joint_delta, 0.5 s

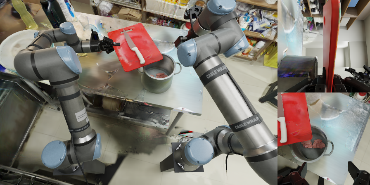R joints -66 -72 -100 -80 87 11, 456 -292 401, 30 7 -95, 21 -98 0, 88. L joints -78 -131 -75 -160 11 96, 641 63 221, 3 -100 3, 0 3 100, 9. Camera -116 -42 1022, 46 -2 -89, -2 -100 1

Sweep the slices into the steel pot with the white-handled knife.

R500500500500500500499 L540567392550496494491
